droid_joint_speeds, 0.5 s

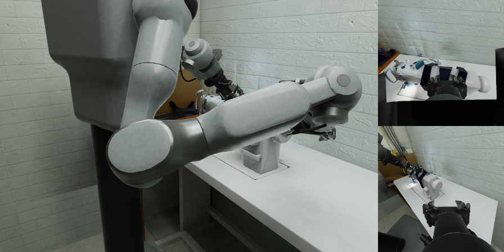R joints 82 -73 -86 116 5 -29 -79, 292 -446 207, 74 33 -59, 40 -92 -1, 89. L joints -28 -86 82 -105 -127 -16 -73, 469 -158 228, 71 -22 -67, -21 -97 10, 48. Camera -482 -644 483, 75 58 -31, 61 -79 0

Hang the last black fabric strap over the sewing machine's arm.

[0.00, 0.00, 0.00, 0.00, 0.00, 0.00, 0.00, 0.00, 0.00, 0.00, 0.00, 0.00, 0.00, 0.00, 0.00, 0.31]
